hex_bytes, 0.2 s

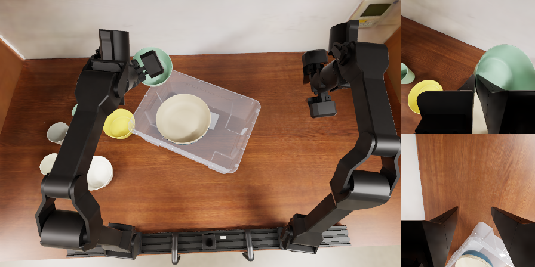R 330 579 368, 4 96 29, 11 28 -95, 50. L -196 524 394, -9 72 68, 91 -21 35, 2. Camera 794, 0 93 36, 100 0 0

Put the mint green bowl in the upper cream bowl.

8008008008008008006D1368968A298865CDAD0FFF
